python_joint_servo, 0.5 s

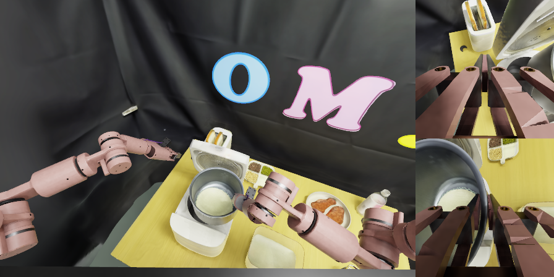R joints -70 100 47 -97 -17 95 85, 412 -123 292, 53 -3 -84, -41 -88 -23, 10. L joints -113 -87 135 -91 -8 60 -24, 592 127 337, 48 -42 -77, -65 -76 1, 0. Torso joints 370. Base. Camera 60 -1 975, 70 0 -71, 1 -100 0
right.servo_j([-1.214, 1.743, 0.817, -1.698, -0.292, 1.663, 1.486])
right.gripper.move(0.010)
left.servo_j([-1.971, -1.520, 2.348, -1.587, -0.144, 1.043, -0.417])
left.gripper.move(0.000)
torso.move(0.370)
base.move(0.000, 0.000, 0.000)

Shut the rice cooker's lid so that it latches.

right.servo_j([-1.261, 1.671, 0.804, -1.811, -0.273, 1.695, 1.486])
right.gripper.move(0.000)
left.servo_j([-2.042, -1.508, 2.335, -1.516, -0.231, 0.985, -0.347])
